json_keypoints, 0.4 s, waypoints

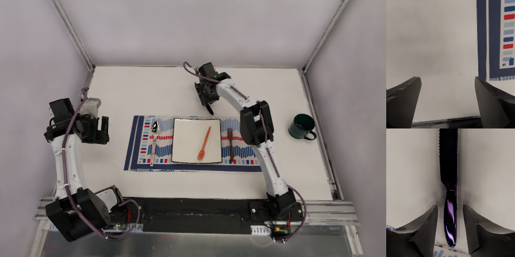R 504 -44 20, 42 19 -89, 41 -91 0, 34. L 236 381 153, 54 -7 -84, -12 -99 1, 70. Camera -168 5 942, 49 1 -87, 2 -100 0
{"right": {"points": [453.1, -65.9, 126.4, 492.6, -19.1, 19.7, 514.7, -68.0, 20.0]}, "left": {"points": [171.2, 389.9, 254.3, 230.4, 336.5, 154.1, 240.9, 425.6, 152.9]}}

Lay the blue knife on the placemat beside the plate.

{"right": {"points": [453.6, -65.8, 119.8, 495.4, -18.8, 14.1, 517.2, -67.6, 14.6]}, "left": {"points": [171.1, 390.2, 254.2, 230.1, 336.3, 154.0, 240.5, 425.6, 152.5]}}
